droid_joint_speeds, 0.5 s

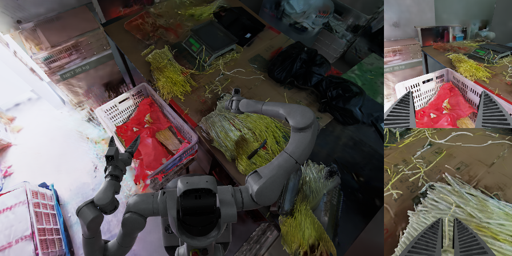R joints 79 -46 -152 -111 152 -2 -42, 635 -278 57, 55 -11 -83, -21 -98 -1, 19. L joints 87 25 -103 -168 -145 72 44, 332 326 284, 93 -2 -37, -2 -100 1, 119. Camera -95 23 1179, 46 -2 -89, -6 -100 -1

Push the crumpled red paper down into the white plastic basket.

[0.30, -0.06, 0.02, -0.04, 0.15, -0.25, -0.10, 0.50, 0.00, 0.00, 0.00, 0.00, 0.00, 0.00, 0.00, 0.01]
